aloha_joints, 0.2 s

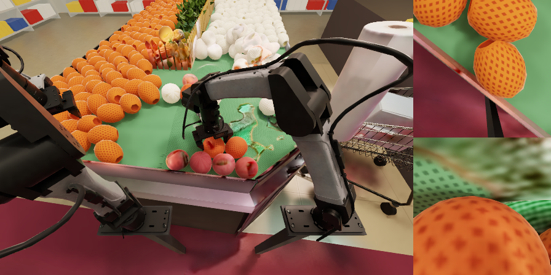R joints 49 128 102 -69 0 30, 260 33 -4, -7 -8 -99, 33 -94 5, 89. L joints 45 81 86 -78 5 15, 211 470 193, 25 14 -96, 50 -87 1, 94. Camera -121 36 511, 63 4 -78, 1 -100 -4
[0.793, 1.421, 1.504, -1.369, 0.093, 0.255, 1.00, 0.862, 2.239, 1.776, -1.210, 0.000, 0.520, 0.95]

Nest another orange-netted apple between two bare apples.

[0.793, 1.421, 1.504, -1.369, 0.093, 0.255, 1.00, 0.815, 2.189, 1.988, -1.448, 0.020, 0.434, 0.99]
